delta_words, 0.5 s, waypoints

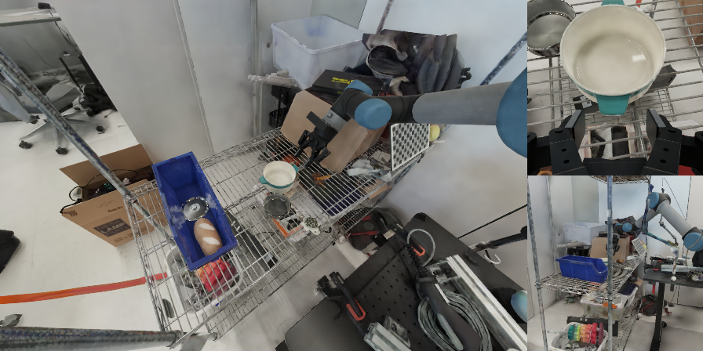R 162 509 518, -51 82 -25, -44 0 90, 52. Camera 597, 2 76 65, 100 -2 0

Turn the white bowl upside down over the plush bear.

R left 14 down 26 near 10 tipaway 0 open 1
